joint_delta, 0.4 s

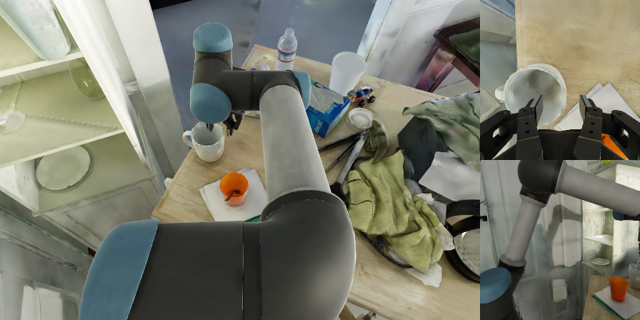R joints -210 -66 86 -109 -90 19, 620 -207 147, 0 0 -100, -76 -65 0, 46. Camera 144 4 822, 45 -26 -85, -50 -87 0

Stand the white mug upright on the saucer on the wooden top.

R498510530461500499500
